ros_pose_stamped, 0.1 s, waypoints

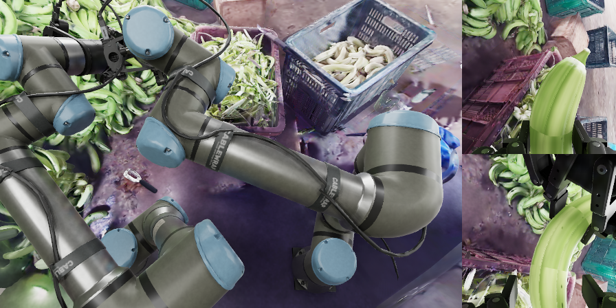R 430 208 519, 62 27 -74, 68 29 68, 66. L 454 281 508, 74 -35 -58, 44 -41 80, 42. Camera -120 -5 1027, 48 0 -88, 4 -100 2
right_pose: {position: {x: 0.4297, y: 0.2079, z: 0.5191}, orientation: {x: 0.515, y: 0.777, z: 0.303, w: 0.199}}
right_gripper: {position: 0.0657}
left_pose: {position: {x: 0.4535, y: 0.2811, z: 0.5078}, orientation: {x: 0.790, y: 0.406, z: 0.280, w: 0.363}}
left_gripper: {position: 0.0424}

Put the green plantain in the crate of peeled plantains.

right_pose: {position: {x: 0.4386, y: 0.2119, z: 0.5063}, orientation: {x: 0.513, y: 0.779, z: 0.300, w: 0.199}}
right_gripper: {position: 0.0256}
left_pose: {position: {x: 0.4537, y: 0.2805, z: 0.5085}, orientation: {x: 0.790, y: 0.408, z: 0.281, w: 0.362}}
left_gripper: {position: 0.0024}
